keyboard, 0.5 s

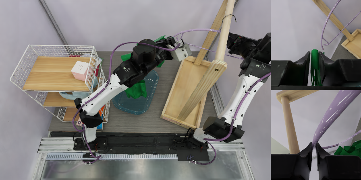R 414 460 550, -1 21 98, -27 94 -20, 11. L 144 433 489, 73 -7 68, 49 74 -46, 19. Camera 955, -2 86 50, 100 2 0

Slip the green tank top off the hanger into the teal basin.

R> x11 L> a1 f1 s1 x12
